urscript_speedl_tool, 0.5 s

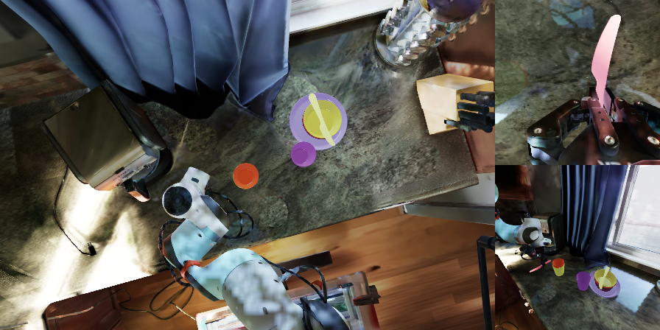R -162 1287 -16, -1 100 1, -94 0 -35, 16. Camera 1300, 0 100 7, 100 0 0

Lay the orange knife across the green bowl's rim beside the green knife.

speedl(in_tool([-0.002, -0.025, -0.171, 0.00, 0.00, 0.00]), a=5)
rq_move(255)
